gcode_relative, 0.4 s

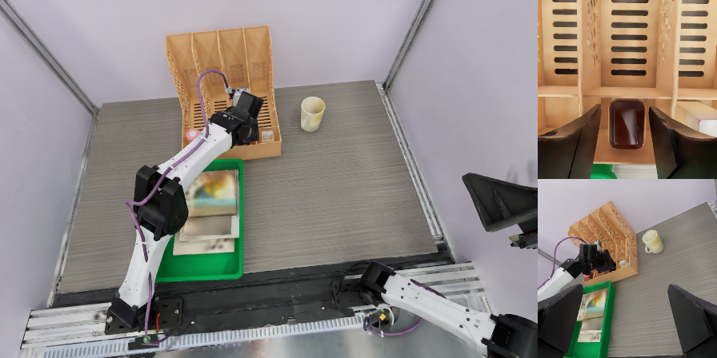R 87 -359 479, 100 6 -5, 2 -85 -52, 89. L 509 3 85, 69 2 -73, 2 -100 -1, 46. Camera -49 -38 826, 46 -3 -89, -10 -99 -2

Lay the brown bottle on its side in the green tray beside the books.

T2 G91 G1 X0.5 Y0.0 Z0.0 A0.0 B0.0 C0.0 S45.1
